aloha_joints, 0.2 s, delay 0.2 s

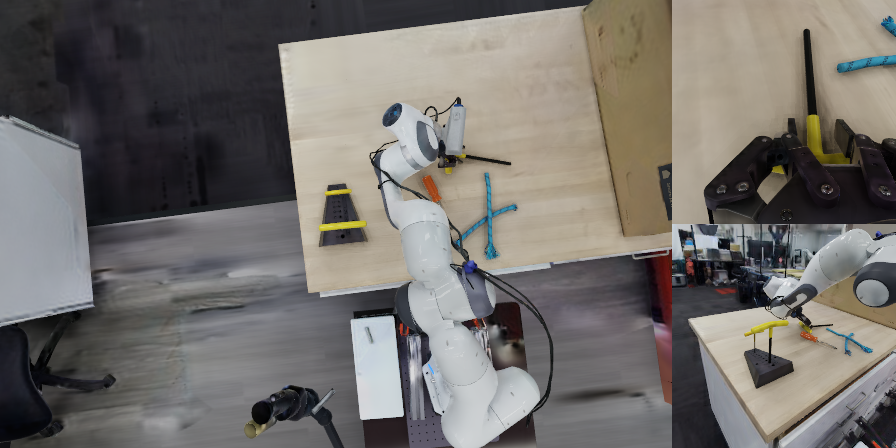R joints 29 60 -33 -70 -16 104 -66, 687 -80 22, -20 -71 -68, -97 25 2, 45. Camera 416 339 1271, 7 -1 -100, -9 -100 0
[0.505, 1.042, -0.579, -1.226, -0.272, 1.820, -1.147, 0.51]

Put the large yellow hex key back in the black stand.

[0.513, 1.026, -0.581, -1.277, -0.273, 1.873, -1.124, 0.50]
